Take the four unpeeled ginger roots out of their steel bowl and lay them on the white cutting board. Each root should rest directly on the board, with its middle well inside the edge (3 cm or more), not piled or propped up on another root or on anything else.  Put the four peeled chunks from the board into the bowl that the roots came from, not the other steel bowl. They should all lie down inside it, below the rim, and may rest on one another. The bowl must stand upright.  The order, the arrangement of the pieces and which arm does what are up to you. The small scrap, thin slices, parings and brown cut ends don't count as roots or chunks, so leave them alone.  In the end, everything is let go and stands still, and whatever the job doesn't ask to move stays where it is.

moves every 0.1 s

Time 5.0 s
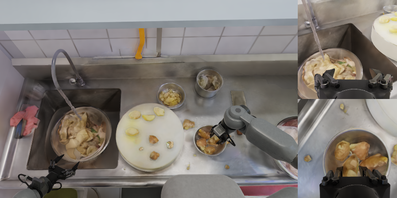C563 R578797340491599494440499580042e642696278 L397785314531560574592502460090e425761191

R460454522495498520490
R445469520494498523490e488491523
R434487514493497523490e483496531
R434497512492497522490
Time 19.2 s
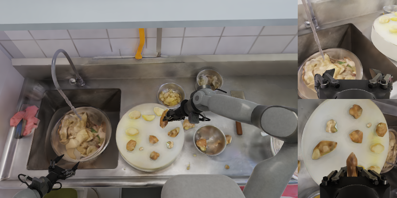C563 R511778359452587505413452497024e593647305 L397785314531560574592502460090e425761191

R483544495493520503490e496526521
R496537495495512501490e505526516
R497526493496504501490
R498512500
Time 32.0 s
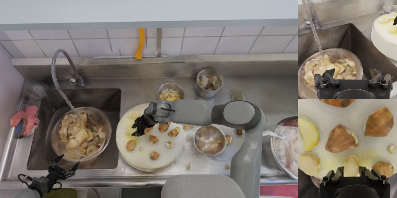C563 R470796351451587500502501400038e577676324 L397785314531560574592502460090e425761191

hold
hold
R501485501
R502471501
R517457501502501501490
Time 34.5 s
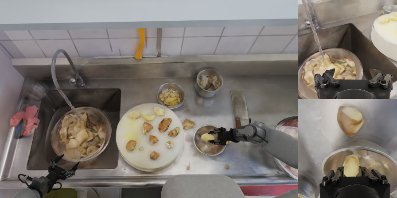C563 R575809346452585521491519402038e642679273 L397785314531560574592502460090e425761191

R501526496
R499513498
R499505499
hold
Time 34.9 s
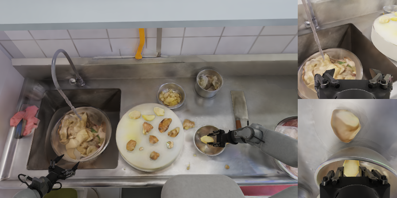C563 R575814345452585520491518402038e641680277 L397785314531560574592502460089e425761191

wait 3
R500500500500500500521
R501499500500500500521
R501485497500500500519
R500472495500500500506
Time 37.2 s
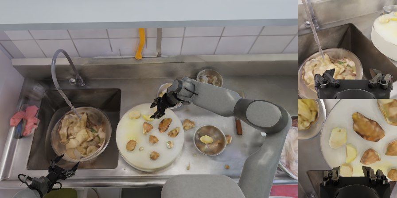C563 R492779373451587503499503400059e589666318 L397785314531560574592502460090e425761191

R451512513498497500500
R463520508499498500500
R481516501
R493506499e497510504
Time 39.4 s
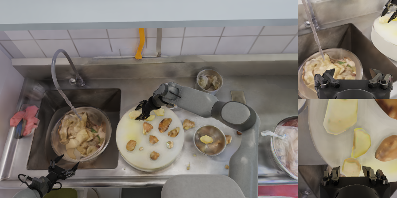C563 R473796376441581500501501400059e578687326 L397785314531560574592502460090e425761191

R498499501
R498499500
R498499500
R498499500
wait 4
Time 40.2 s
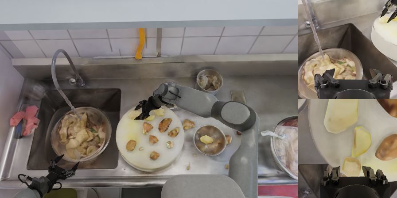C563 R473796376441581500501501400059e578687326 L397785314531560574592502460089e425761191

R500500500500500500460
R500500500500500500460
R500500500500500500460
R500500500500500500461
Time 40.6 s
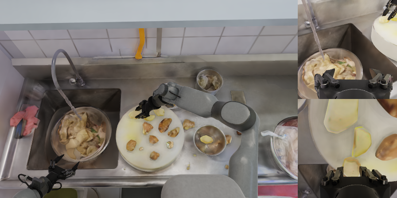C563 R473796376441581500501501400040e578687326 L397785314531560574592502460090e425761191

R500500500500500500461
R500500500500500500461
R502485499
R503471499499501499490
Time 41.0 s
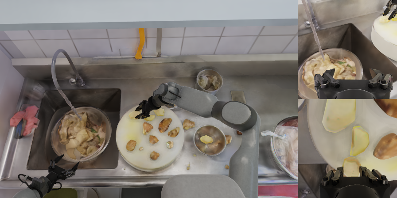C563 R473793375441581499501500400040e580685325 L397785314531560574592502460089e425761191

R522462493498503498490
R539462486498505498490
R556475481497507497490
R563487478497507497490
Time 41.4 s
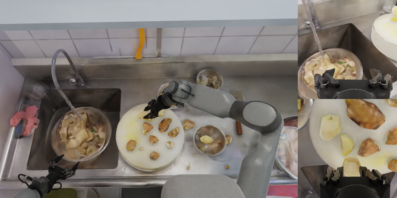C563 R489782369445583500495496400040e594674319 L397785314531560574592502460089e425761191

R566495475496507496490
R567497474496507496490
R565497475496507497490
R565498475496508497490
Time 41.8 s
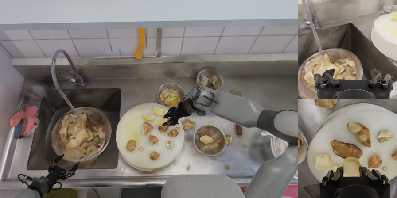C563 R515782358449586500485491401040e612669307 L397785314531560574592502460089e425761191

R565498474496508497490
R564497473496507497490
R564497474496507497490
R563497474497508497490
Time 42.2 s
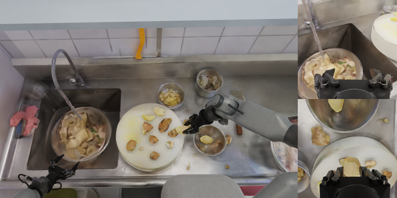C563 R540782347455589499476487404040e628667291 L397785314531560574592502460089e425761191

R563499474497508497490e530495452
R562501474496507498490e525496453
R559514478496507497490
R554527481497508497490
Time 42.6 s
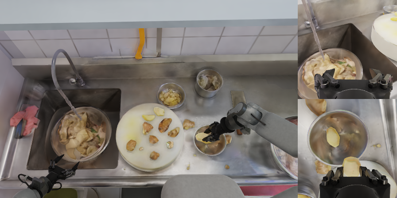C563 R565786338459591499466484407040e638668276 L397785314531560574592502460089e425761191

R542542483496508497490
R531550488495507498490
R522550492496504498490e496511517
R515546494498502499490e494510520
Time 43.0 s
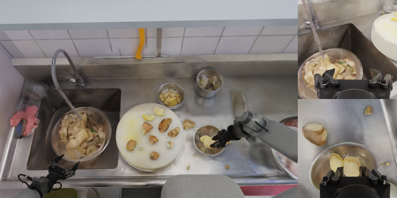C563 R576804335461592499459482410040e640674276 L397785314531560574592502460089e425761191

R509534495
R507525494
R503513497
R501504499
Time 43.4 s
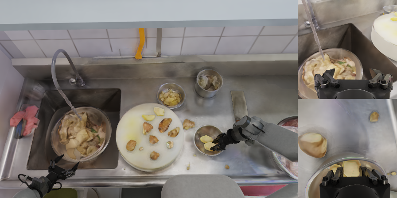C563 R578812334462592498459481411040e638676280 L397785314531560574592502460089e425761191

hold
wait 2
R500500500500500500514
R500499500500500500513
R500486503500500500511
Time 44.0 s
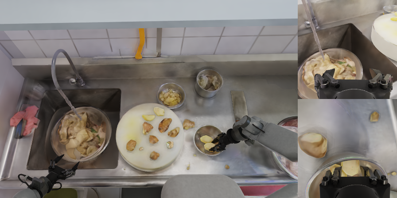C563 R578811334462592498459481411051e638675279 L397785314531560574592502460089e425761191

R500473506
R493457514502497501500
R486448517504494502500
R471451525506492502500
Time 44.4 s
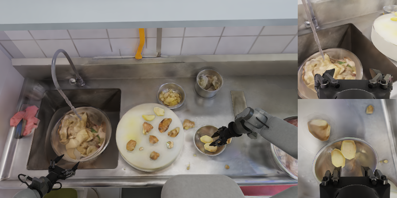C563 R574795339460592498464482408052e637670277 L397785314531560574592502460089e425761191

R458459529506492502500
R448473527505491501500
R444485525504491501500
R441492524503491501500
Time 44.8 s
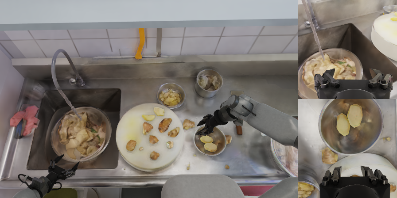C563 R553784350457590500475488404052e629664288 L397785314531560574592502460089e425761191

R441495525504491501500
R440495525504490502500
R440495524504491502500
R440495525504491501500e456497536
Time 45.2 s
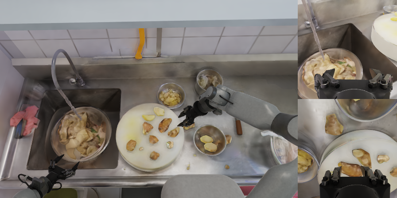C563 R529781361454589500487493401052e614663303 L397785314531560574592502460089e425761191

R439495524504491501500e453499534
R441499523504491501500
R442502521504492502500
R455512514503493501500
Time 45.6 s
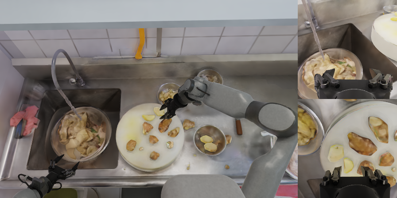C563 R506780370452587500498499400052e598665314 L397785314531560574592502460089e425761191

R466520507502494501500
R483516502
R495508499
R500501501
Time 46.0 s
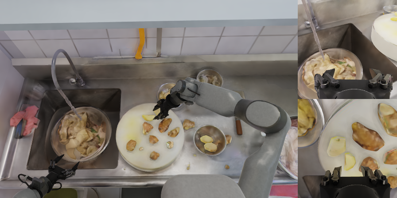C563 R500784371451587499502500400052e592669318 L397785314531560574592502460089e425761191

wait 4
R495509500
R490518500
R487524498
R486524498
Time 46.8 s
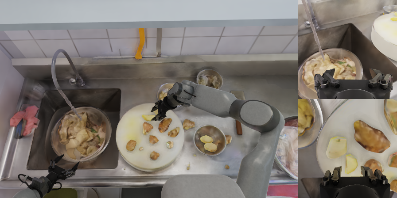C563 R496791372451587500502501400052e589672321 L397785314531560574592502460089e425761191

R488520498
R490515498
R495508499
R498502499
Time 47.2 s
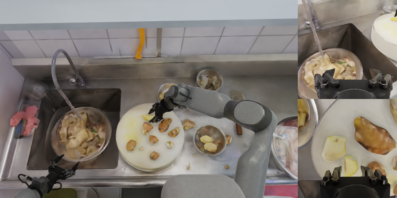C563 R493796371451587499502501400052e586676322 L397785314531560574592502460089e425761191

hold
hold
R500499500500500500460
R500499500500500500460
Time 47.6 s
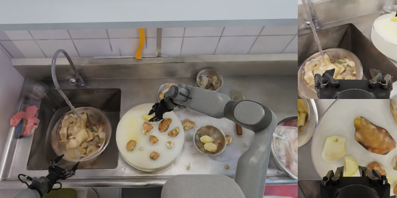C563 R493796371451587499502500400036e586676323 L397785314531560574592502460089e425761191

R500499500500500500460
R500499500500500500470
R500499500500500500470
R500500500500500500470
R501485500
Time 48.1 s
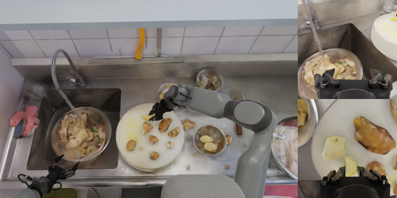C563 R493795371451587499502500400031e587675322 L397785314531560574592502460089e425761191

R502470500
R519458496
R536456490
R555471485
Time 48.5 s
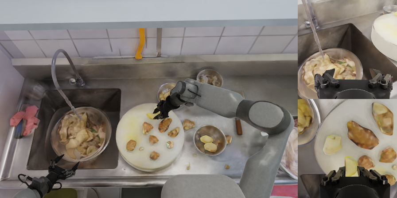C563 R502781367451587499503500400031e596666315 L397785314531560574592502460089e425761191

R564485483
R569497478
R569500479
R569502478
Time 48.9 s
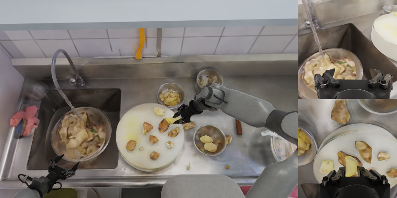C563 R529779359452587499503501400031e614662302 L397785314531560574592502460089e425761191

R568502478
R567502478
R567502479
R565511480e531507461
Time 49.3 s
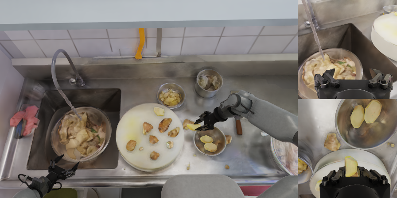C563 R555781350451587499503501400031e629664287 L397785314531560574592502460089e425761191

R562519480e526511466
R550537483
R538550489
R522554490
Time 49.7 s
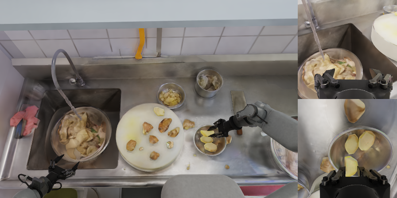C563 R573795346451587501502502400031e636670281 L397785314531560574592502460089e425761191

R511550492
R503537495
R502527496
R501514498
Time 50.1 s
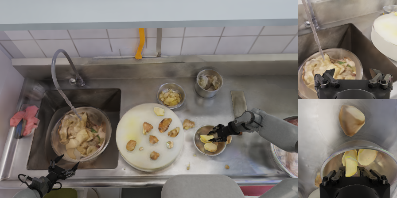C563 R575808344451587500502501400031e634675286 L397785314531560574592502460089e425761191

R501506498
hold
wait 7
R500500500500500500522
R500499500500500500522
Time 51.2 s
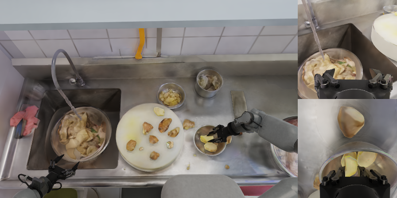C563 R575809344451587499502500400040e634675286 L397785314531560574592502460089e425761191

R500487498500500500519
R500474495500500500505
R491459500501500499500
R482450504501501497500
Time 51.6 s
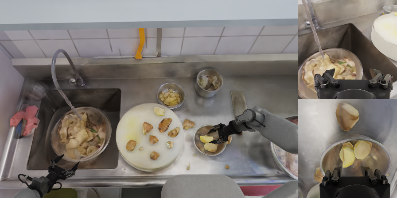C563 R573798343453588499501500400052e635671283 L397785314531560574592502460089e425761191

R465456516501500497500
R453467525501499497500
R447482530501498496500
R446492531500498496500
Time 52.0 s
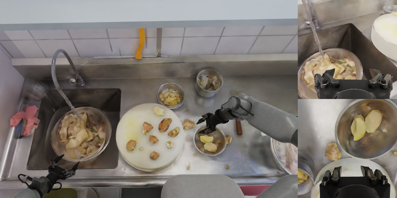C563 R555786353457590501500501400052e626663291 L397785314531560574592502460089e425761191

R447498531500498496500
R447499532500498495500
R446499532499499495500e447496541
R445498533500499496500
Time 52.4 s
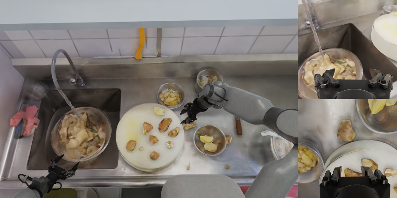C563 R534785367462592500500501400052e607662307 L397785314531560574592502460089e425761191

R448499532500498496500
R450499529500498496500
R457499525500499496500
R464499520
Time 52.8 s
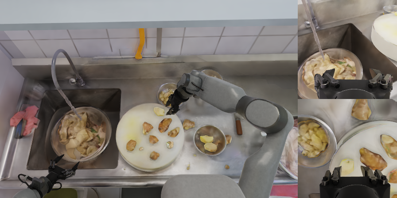C563 R516784378466594500502501400052e590664317 L397785314531560574592502460089e425761191

R480501511
R494502502
R500501498
hold
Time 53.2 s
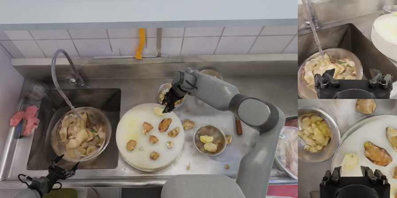C563 R512784380467594500502501400052e585665319 L397785314531560574592502460089e425761191

hold
R499504499500502498515
R497508500500503496515
R491518500499505492510
